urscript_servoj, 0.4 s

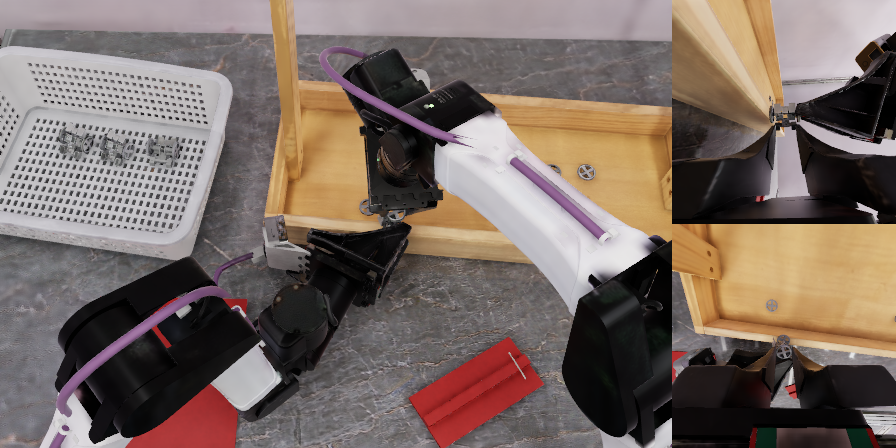R joints 32 122 109 -56 12 25, 403 -61 105, 41 3 -91, 10 -99 1, 24. L joints -48 131 46 83 -22 -89, 371 -62 74, 90 -44 -3, 2 -3 100, 31. Camera -23 -3 841, 47 2 -88, 3 -100 0
servoj([0.5666, 2.1309, 1.8983, -0.9744, 0.2175, 0.4445]) # right
rq_move(183) # right
servoj([-0.8418, 2.2799, 0.8094, 1.4462, -0.3794, -1.5532]) # left
rq_move(162) # left

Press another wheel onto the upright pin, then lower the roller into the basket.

servoj([0.5648, 2.1406, 1.9204, -0.9951, 0.2102, 0.4454]) # right
rq_move(146) # right
servoj([-0.8418, 2.2799, 0.8094, 1.4466, -0.3795, -1.5548]) # left
rq_move(255) # left
